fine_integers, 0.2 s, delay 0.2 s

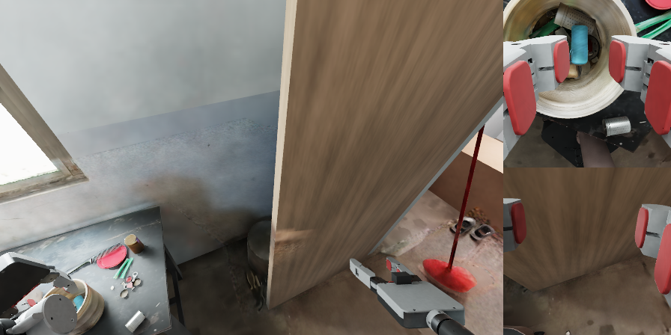R 382 -410 163, 74 0 -67, 1 -100 2, 106. L 289 596 150, 17 -3 -98, 76 -63 16, 44. Base. Camera 78 3 921, 72 0 -70, 0 -100 0
38238,-40963,16317,28623,269,12643,10600,28945,59553,15026,27361,12991,2162,4355,0,0,0

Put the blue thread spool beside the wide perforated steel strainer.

38237,-40963,16315,28617,261,12638,10600,29088,59743,9355,27380,12958,2195,4158,6,8,-5
